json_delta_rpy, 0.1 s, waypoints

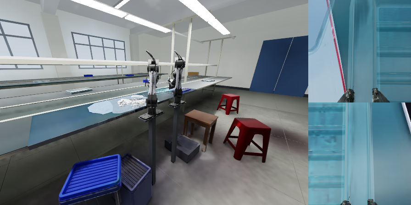R 288 -443 93, 62 -12 -78, -21 -98 -2, 13. L 389 -173 90, 63 -11 -77, -20 -98 -2, 14. Camera -543 710 371, 66 -68 -32, -71 -70 0

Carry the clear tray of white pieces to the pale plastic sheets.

{"right": {"position": {"x": 2.1, "y": 54.0, "z": 15.5}, "rotation": {"roll": -0.3, "pitch": 0.5, "yaw": -0.5}, "grip": 0.00}, "left": {"position": {"x": -2.0, "y": 56.9, "z": 15.6}, "rotation": {"roll": -0.5, "pitch": 0.6, "yaw": -1.1}, "grip": 0.00}}
